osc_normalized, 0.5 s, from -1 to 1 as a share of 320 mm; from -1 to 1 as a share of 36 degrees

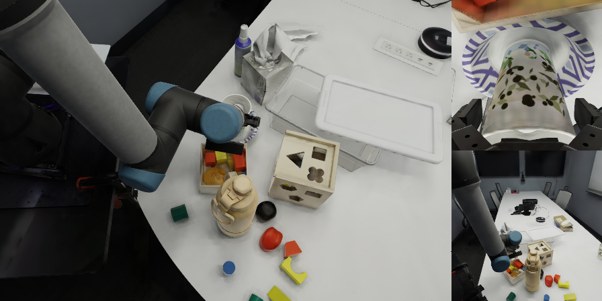R 501 85 91, 16 58 -80, -97 26 0, 85. Camera 446 -373 791, 3 45 -89, 100 -7 0

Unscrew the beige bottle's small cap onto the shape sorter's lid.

[-0.010, -0.040, 0.064, -0.200, 0.062, 0.000, -1.00]
